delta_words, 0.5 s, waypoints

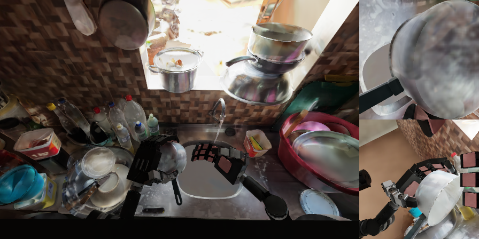R 119 619 352, -36 -61 71, -78 61 14, 76, tips -28 90 163, -10 167 191, -14 192 168, -12 212 140. L -40 646 319, 96 -15 23, 16 -34 -92, 90, tips -49 -84 160, 19 -196 197, 14 -221 172, 11 -237 140. Base. Camera 862, -1 75 66, 100 1 0

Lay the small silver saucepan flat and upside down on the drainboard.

R right 24 up 1 near 5 tipaway 2 ccw 1 tipright 4 close 2t500500500i498498499m499499499r499499499 L left 9 down 20 away 10 tipnear 6 ccw 2 tipleft 8 close 1i500500500m500500500r500500500 B500500500
